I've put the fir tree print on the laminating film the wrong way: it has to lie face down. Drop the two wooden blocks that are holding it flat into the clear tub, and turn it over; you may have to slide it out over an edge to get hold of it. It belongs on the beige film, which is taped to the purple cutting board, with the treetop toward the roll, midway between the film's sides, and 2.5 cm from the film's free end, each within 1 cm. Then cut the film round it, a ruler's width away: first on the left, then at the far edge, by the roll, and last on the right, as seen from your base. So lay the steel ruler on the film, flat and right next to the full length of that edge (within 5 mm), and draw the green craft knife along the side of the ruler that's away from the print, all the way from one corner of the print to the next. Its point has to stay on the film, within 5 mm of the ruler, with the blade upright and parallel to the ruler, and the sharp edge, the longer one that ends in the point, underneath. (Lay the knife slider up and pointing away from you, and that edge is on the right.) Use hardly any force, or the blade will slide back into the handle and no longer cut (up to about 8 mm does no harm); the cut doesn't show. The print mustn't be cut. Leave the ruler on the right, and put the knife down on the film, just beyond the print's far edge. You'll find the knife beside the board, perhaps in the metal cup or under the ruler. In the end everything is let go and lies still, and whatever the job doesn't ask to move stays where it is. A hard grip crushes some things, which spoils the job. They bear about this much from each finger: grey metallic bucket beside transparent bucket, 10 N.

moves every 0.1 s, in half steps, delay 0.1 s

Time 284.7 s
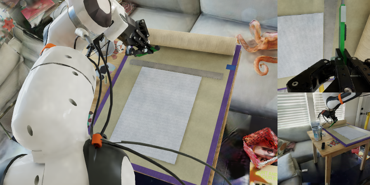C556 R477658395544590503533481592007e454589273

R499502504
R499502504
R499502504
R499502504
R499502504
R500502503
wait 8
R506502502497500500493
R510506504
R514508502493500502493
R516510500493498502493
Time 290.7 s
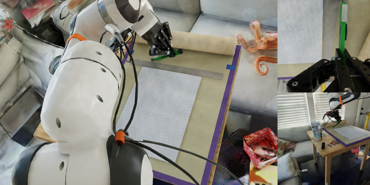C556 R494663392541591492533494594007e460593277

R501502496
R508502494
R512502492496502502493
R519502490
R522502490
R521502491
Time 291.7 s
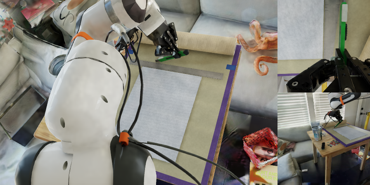C556 R499663390540591489533496594007e461593278

R521502491496500502493
R519502493
R521502491
R519502493496502502493
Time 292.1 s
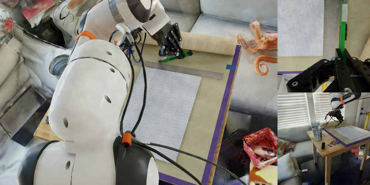C556 R502663389539591488533498594007e462593278

R519502493
R514502496
R508502499
R504500498
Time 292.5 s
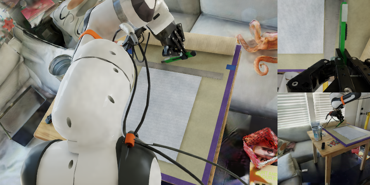C556 R504663388539591487534499594007e463594278

hold
R508500497
R514502496
R518502494497500500493
R521502494
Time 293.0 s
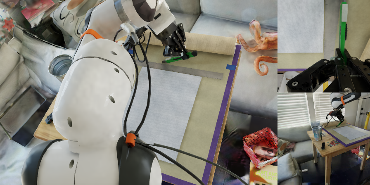C556 R505663388539591486534500594007e463594278

R522502493
R522502493496500502493
R522502493
R521502494
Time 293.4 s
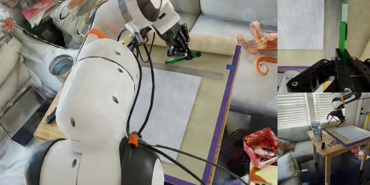C556 R508663387539591485534501594007e464594278

R520502496
R518502494497500503493
R519502493
R521500494
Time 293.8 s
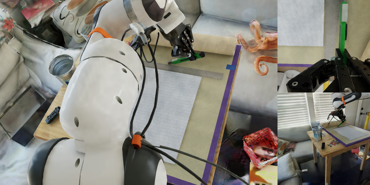C556 R511664386538591484533502594007e465595278

R521500494497500500493
R520500496
R513500498
R507500498
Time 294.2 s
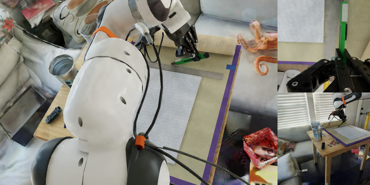C556 R514664385537591483533503594007e466595278

R504500498
hold
R508500497499500502493
R515500495
R519500493496500502493
R521500494
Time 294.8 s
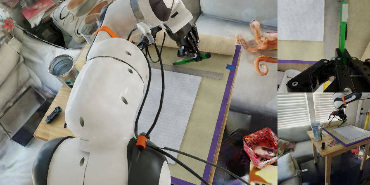C556 R515664384537591483533504594007e467595279

R520500496
R518500497
R520500496
R520500496499502502493
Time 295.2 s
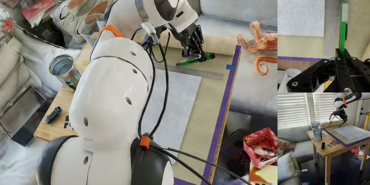C556 R518664384537591482533506594007e468596279

R520500496
R520500496497500503493
R520500496
R520500496
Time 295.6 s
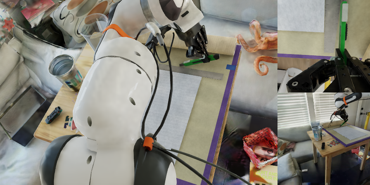C556 R521664383536591480533507594007e469596279

R520500496
R518500494499500502493
R513498498
R507498501
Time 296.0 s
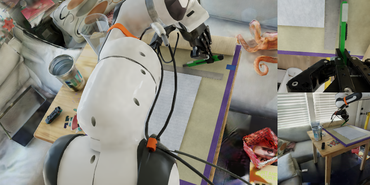C556 R524664382536591480533508594007e470597279

hold
hold
R506498500
R511498499
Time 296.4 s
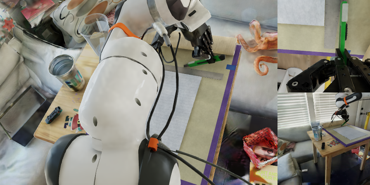C556 R524665382535591479533509594007e470597279

R517500496499502502493
R520500496
R520500496
R520500496
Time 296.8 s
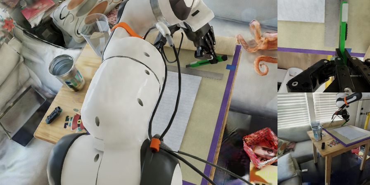C556 R527665381535591479534509594007e471597280

R520500496499500502493
R520500496
R520500496
R520500496
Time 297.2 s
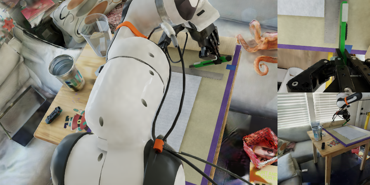C556 R529665380534591478533510594007e472598280

R518500494499500502493
R520500496
R520500496
R521500494499500502493
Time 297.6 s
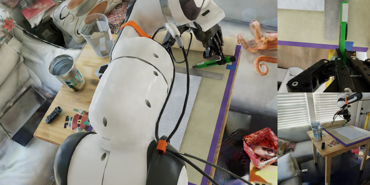C556 R532665379534591477533511594007e473598280

R514498496
R510498498
R503498500
hold
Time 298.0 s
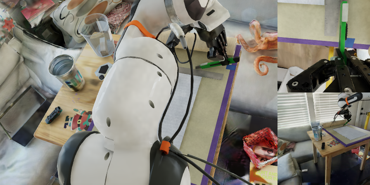C556 R534665378533591477533512594007e474599280

hold
R506498500
R510498498
R517498496499500502493
R518500494
R521500494
